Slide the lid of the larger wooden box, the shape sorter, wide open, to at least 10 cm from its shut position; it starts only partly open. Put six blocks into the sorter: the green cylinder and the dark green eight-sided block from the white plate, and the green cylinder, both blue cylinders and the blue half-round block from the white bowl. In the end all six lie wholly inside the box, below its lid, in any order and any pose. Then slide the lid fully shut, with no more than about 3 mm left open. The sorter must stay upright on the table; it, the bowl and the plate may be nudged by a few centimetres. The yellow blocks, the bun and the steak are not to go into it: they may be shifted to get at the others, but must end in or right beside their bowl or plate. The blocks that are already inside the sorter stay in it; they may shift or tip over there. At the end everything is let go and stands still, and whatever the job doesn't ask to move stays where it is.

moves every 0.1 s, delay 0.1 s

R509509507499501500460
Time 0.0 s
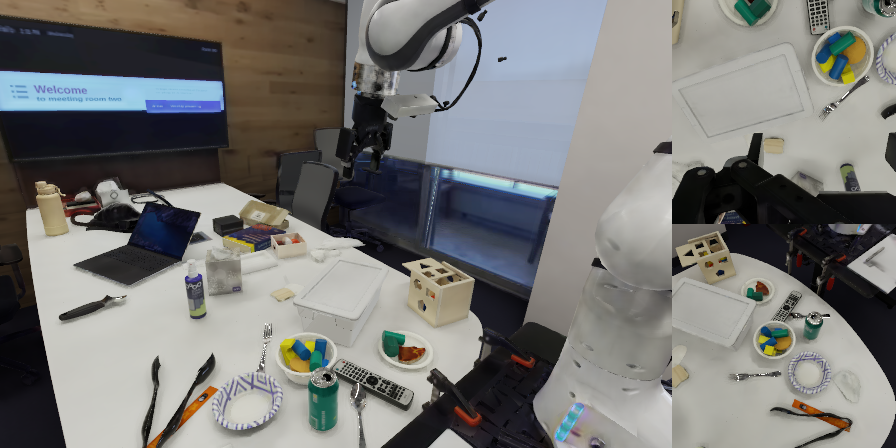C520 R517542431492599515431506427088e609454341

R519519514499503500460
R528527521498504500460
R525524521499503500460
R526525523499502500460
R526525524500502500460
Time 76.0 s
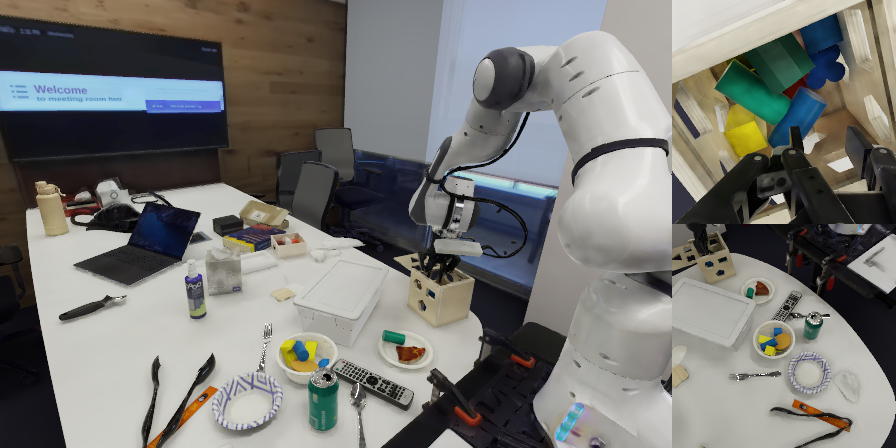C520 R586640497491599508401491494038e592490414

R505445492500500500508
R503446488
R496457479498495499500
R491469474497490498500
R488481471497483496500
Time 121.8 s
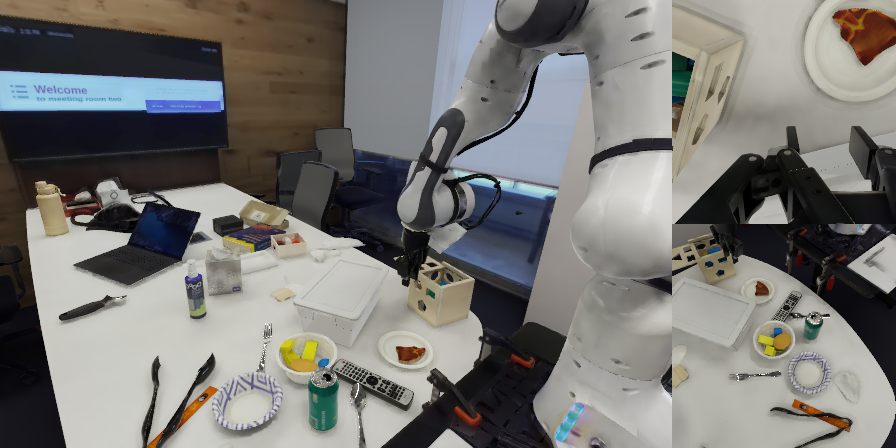C520 R557622461500600509434507425043e586469390

R474500480497487499500
R473500480497487499500
R471500478497486499500
R467500475496485499500
R474500481497488499500
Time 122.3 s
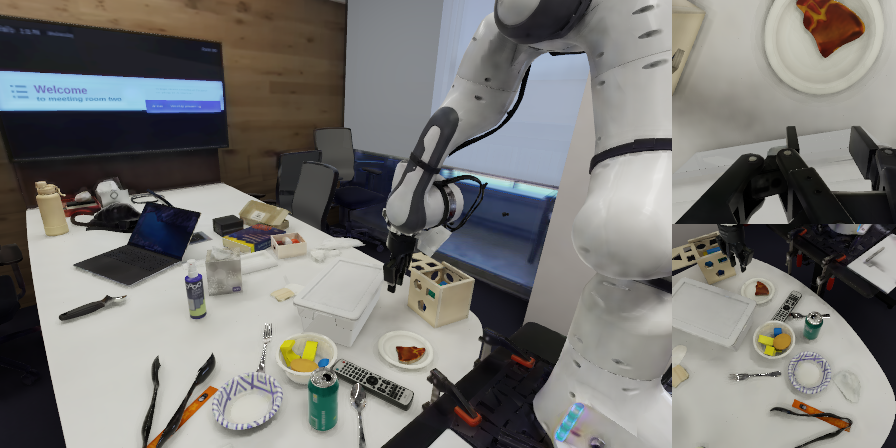C520 R545622453497600506445504417043e583469389

R473500480497487499500
R471500480496487499500
R466501476496485499500
R473500482497488499500
R470501483497488499500
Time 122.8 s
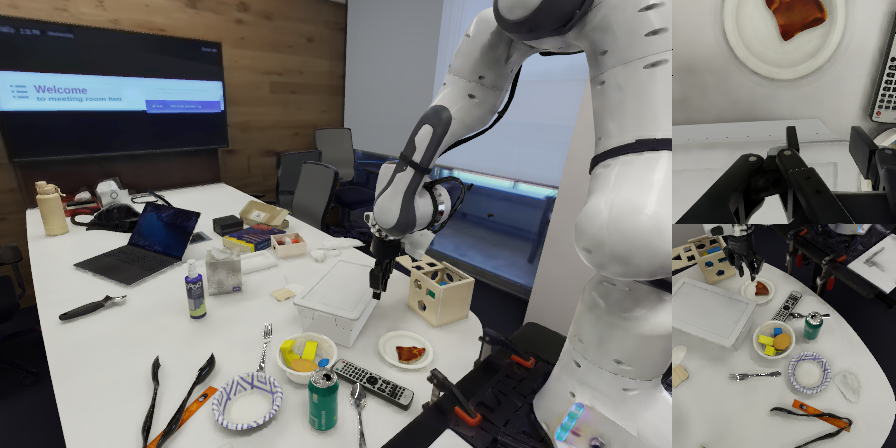C520 R533623444496600503456501410043e581469387

R468501482496487499500
R462502480496485500500
R470502485497488500500
R468505484496487500500
R466507483495486500500
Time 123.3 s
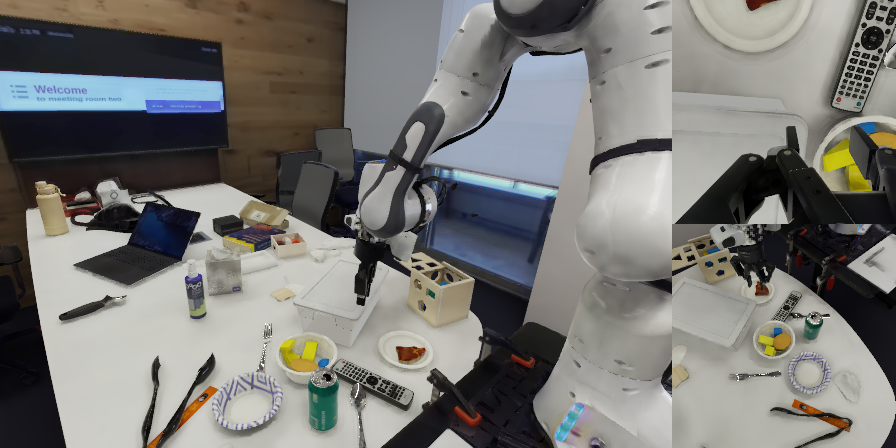C520 R522622436494600500468498405043e579469386

R462508481495484500500
R457514480495484500500
R456519479495485500500
R464520484495488500500
R468527486496491499500
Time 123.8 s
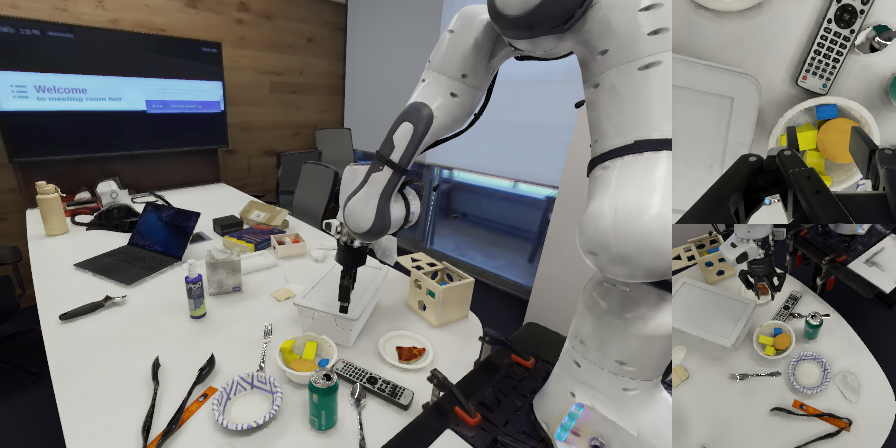C520 R510623428493600496484495401043e575471387

R472530490497494499500
R474532492498496499500
R478529495499497499500
R481527499
R485525503
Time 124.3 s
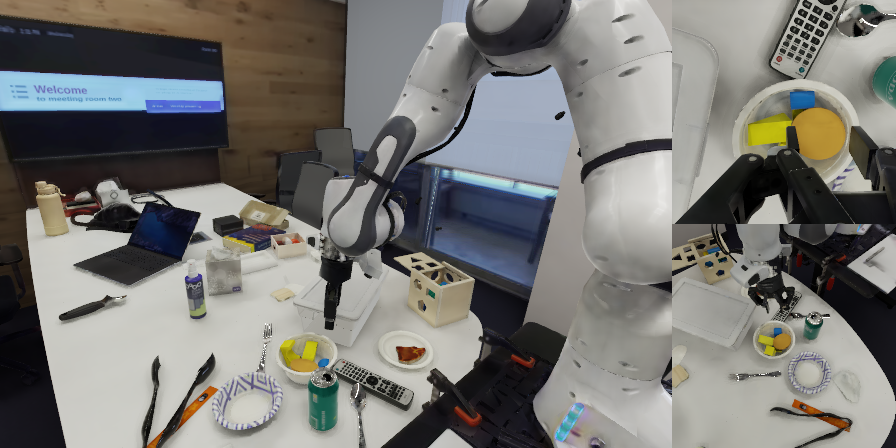C520 R502630421494599492490491401043e569476390

R487524504
R489522505
R490521505
R490519505
R490519505
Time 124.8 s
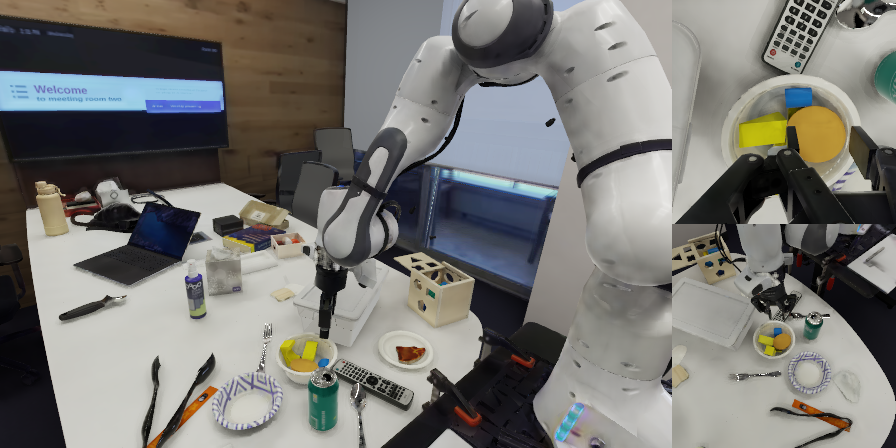C520 R500635420493599491490491401043e565480392

R490519505
R491517505
R493514506
R494512507
R495510507
